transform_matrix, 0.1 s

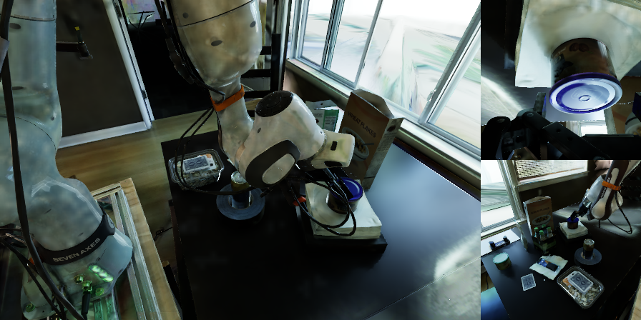R 590 -167 162, 58 -16 -80, 27 96 0, 88. Camera 152 -407 626, 38 66 -65, 86 -51 -1
matrix: -0.769 0.266 0.581 0.590 0.215 0.964 -0.157 -0.167 -0.602 0.004 -0.798 0.162; gripper: 0.088

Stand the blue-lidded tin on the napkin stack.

matrix: -0.790 0.272 0.549 0.566 0.223 0.962 -0.155 -0.159 -0.571 0.000 -0.821 0.199
